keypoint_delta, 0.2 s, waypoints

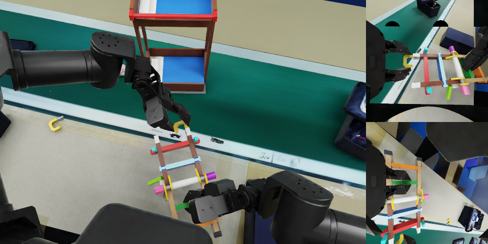R 21 750 62, -51 86 -4, -25 -10 96, 14. L -12 755 314, 43 89 -13, -89 40 -22, 47. Camera 881, 0 92 39, 100 0 0

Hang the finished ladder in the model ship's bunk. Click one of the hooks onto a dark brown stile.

R500500500497499513503501487 L477522493584461519501488498
